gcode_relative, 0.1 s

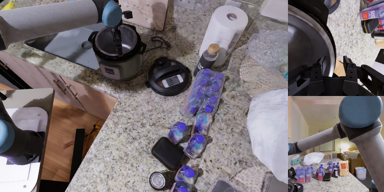R 446 360 227, 10 -56 -82, 14 -81 57, 36. Camera 516 -208 878, 3 45 -89, 100 -7 0

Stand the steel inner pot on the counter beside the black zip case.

G91 G1 X-0.3 Y0.1 Z-3.8 A0.0 B0.0 C0.0 S35.6
